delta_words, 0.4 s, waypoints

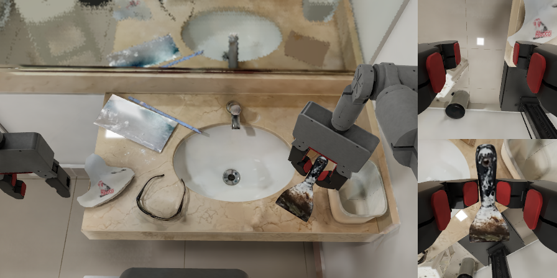R 301 1011 443, 5 100 2, 80 -2 -60, 10. L -457 1024 400, -1 100 0, 100 1 -1, 106. Camera 1155, 1 88 48, 100 -1 0

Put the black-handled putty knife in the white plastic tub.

R right 70 up 76 near 10 tipaway 9 cw 17 tipright 17 close 7 L right 0 tipaway 0
